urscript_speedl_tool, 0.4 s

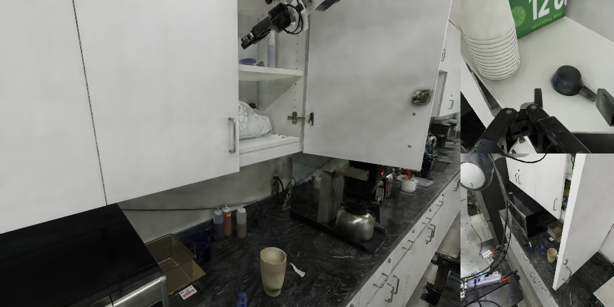R 52 -193 835, -86 52 3, 4 0 100, 62. Camera 685, -1 23 97, 100 2 0

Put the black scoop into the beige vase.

speedl(in_tool([0.009, 0.018, 0.020, 0.05, -0.01, -0.04]), a=5)
rq_move(79)
